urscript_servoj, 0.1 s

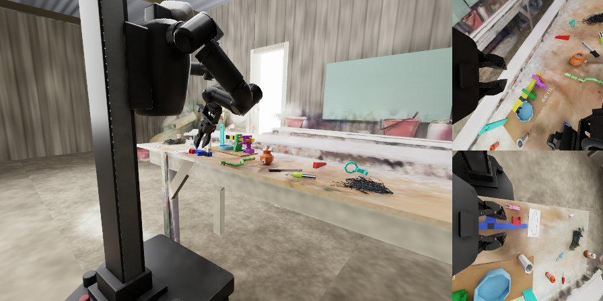R joints -42 -22 66 -117 -22 76 26, 327 92 42, 5 50 -87, 99 -12 -1, 36. L joints 83 155 82 -92 -10 4 -58, 549 -60 247, 33 -32 -89, -29 86 -42, 26. Camera -577 -840 258, 76 62 -18, 63 -77 0
servoj([-0.7267, -0.3838, 1.1557, -2.0389, -0.3911, 1.3191, 0.4530]) # right
rq_move(155) # right
servoj([1.4544, 2.6981, 1.4362, -1.6056, -0.1707, 0.0659, -1.0205]) # left
rq_move(183) # left

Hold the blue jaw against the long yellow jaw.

servoj([-0.7221, -0.3737, 1.1638, -2.0210, -0.3852, 1.3083, 0.4471]) # right
rq_move(143) # right
rq_move(182) # left
